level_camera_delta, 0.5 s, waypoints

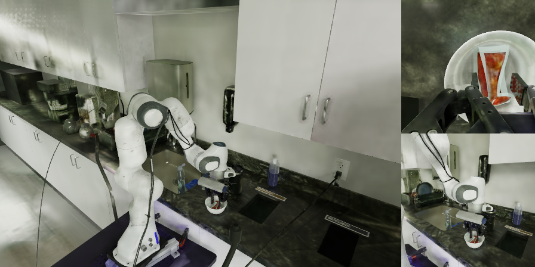R 83 861 1095, -2 100 -4, -83 0 55, 44. Camera 1048, 0 38 92, 100 0 0

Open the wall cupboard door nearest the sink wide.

R550302556529507470501
